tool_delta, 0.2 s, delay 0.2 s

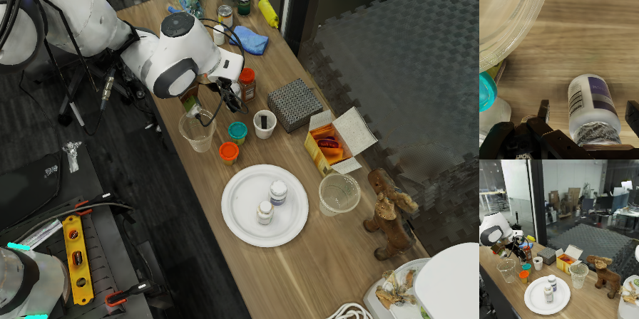R -23 905 603, 29 95 11, -43 3 90, 72. Camera 948, 0 91 42, 100 0 0

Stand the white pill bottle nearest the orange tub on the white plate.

R495505500497498501481
